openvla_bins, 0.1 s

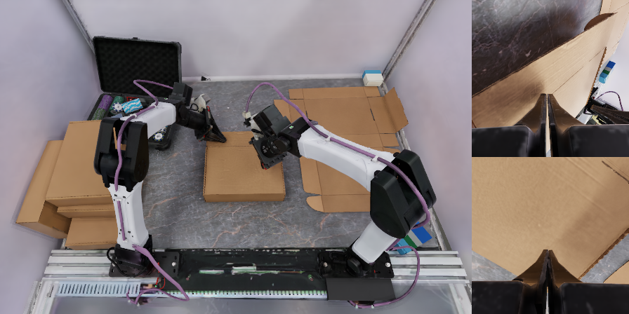R 86 22 842, -29 18 94, 83 -44 34, 0. L -46 -66 929, 76 20 62, 63 -45 -63, 0. Camera 852, -3 -49 -87

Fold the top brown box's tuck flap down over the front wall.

127 130 131 128 128 128 0 128 128 128 127 127 128 0
